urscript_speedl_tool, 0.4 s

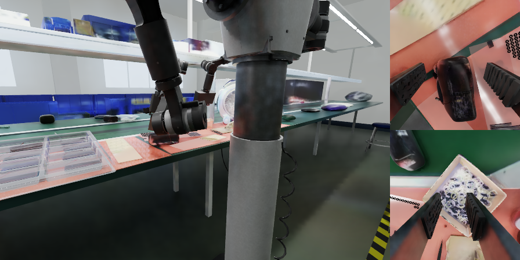R 37 140 1196, -22 94 27, 78 0 63, 32. L -190 158 810, -24 97 -9, -10 6 99, 80. Camera 237, 0 21 98, 100 0 0

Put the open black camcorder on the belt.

speedl(in_tool([0.000, 0.000, 0.000, 0.00, 0.00, 0.00]), a=5) # right
rq_move(154) # right
speedl(in_tool([-0.075, -0.004, -0.021, -0.05, 0.04, -0.26]), a=5) # left
rq_move(0) # left
